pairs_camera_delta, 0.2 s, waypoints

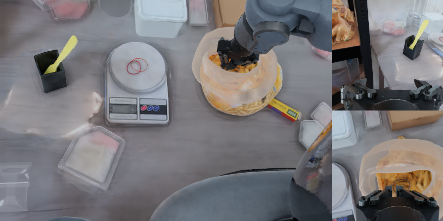R 141 -104 916, -14 24 96, 97 21 9, 9. L -420 35 726, 13 -45 88, 94 34 3, 103. Camera 853, 20 -41 -89

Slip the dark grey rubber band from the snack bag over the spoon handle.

R: position x=-2 y=+1 z=+4 rotation rx=+0.2 ry=-0.2 rz=+0.1 grip=-1
